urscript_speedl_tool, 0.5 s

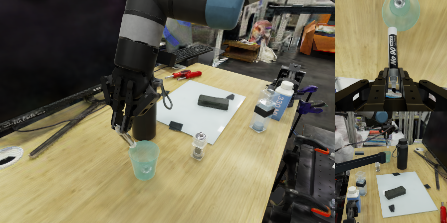R -83 244 322, -22 91 -34, 87 3 -49, 14. Camera 450, 2 56 83, 100 -4 0

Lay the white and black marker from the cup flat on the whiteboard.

speedl(in_tool([0.055, 0.000, -0.025, -0.04, 0.08, 0.32]), a=5)
rq_move(254)
